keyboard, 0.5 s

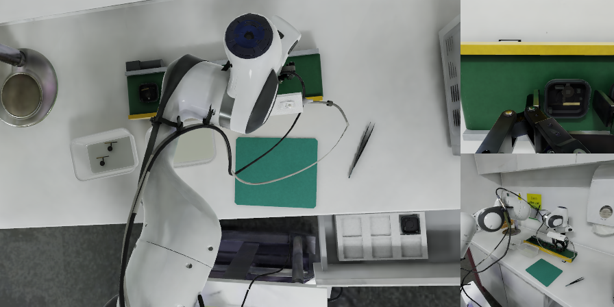R -64 865 161, 0 100 0, -100 0 -8, 63. Camera 917, -17 99 -1, 99 17 0

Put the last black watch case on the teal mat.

> d40 r45 s48 z5
